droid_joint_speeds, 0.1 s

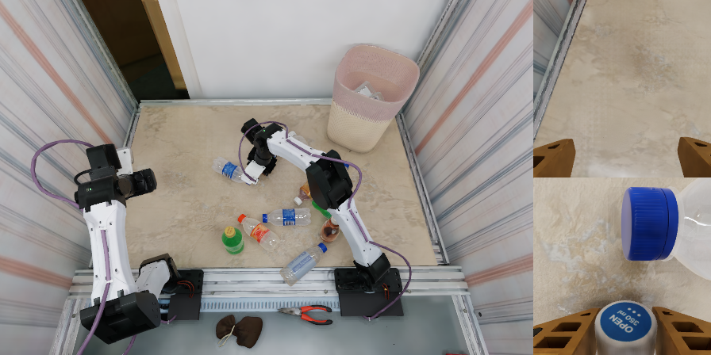R joints 39 141 121 -59 -4 -112, 396 33 31, 10 17 -98, 47 86 20, 29. L joints 18 56 62 -63 1 -1, 230 377 238, 54 17 -83, 30 -95 0, 63. Camera -166 0 962, 49 0 -87, -1 -100 -1

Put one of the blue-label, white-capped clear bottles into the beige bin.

[-0.08, -0.31, -0.04, 0.10, -0.03, 0.03, 0.74, 0.00, 0.00, 0.00, 0.00, 0.00, 0.00, 0.31]
